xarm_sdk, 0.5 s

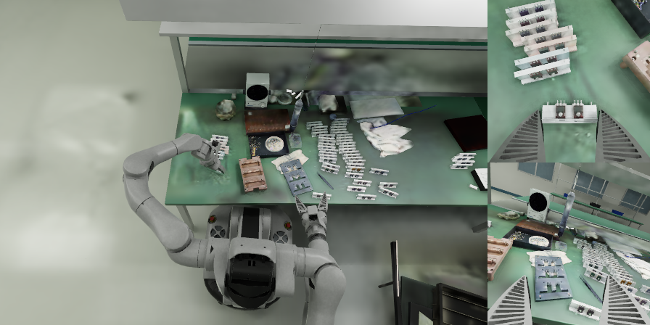R 365 -262 179, 93 -1 -37, 11 -95 30, 119. L 551 211 28, 25 -8 -96, -32 -95 0, 90. Camera -188 24 1378, 51 2 -86, 8 -100 2
right.set_servo_cartesian([364.9, -262.2, 179.2, 141.3, -61.9, 41.8])
right.set_gripper_position(843)
left.set_servo_cartesian([550.8, 211.0, 28.5, -179.9, -15.4, -18.9])
left.set_gripper_position(636)

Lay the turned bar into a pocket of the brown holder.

right.set_gripper_position(842)
left.set_servo_cartesian([550.1, 201.3, 80.7, -179.9, -16.3, -17.0])
left.set_gripper_position(609)
